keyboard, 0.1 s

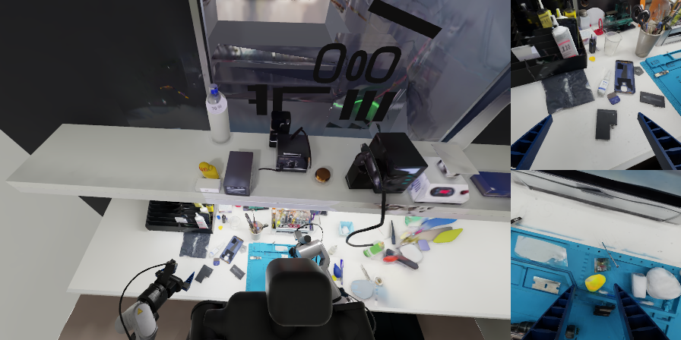R 250 1269 423, -6 95 30, 98 0 21, 48. L -331 1074 278, 31 59 75, 93 -2 -37, 101. Camera 1303, 0 77 64, 100 -1 0

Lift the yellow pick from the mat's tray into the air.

R> a1 f2 w1 q2 x43 L> x40
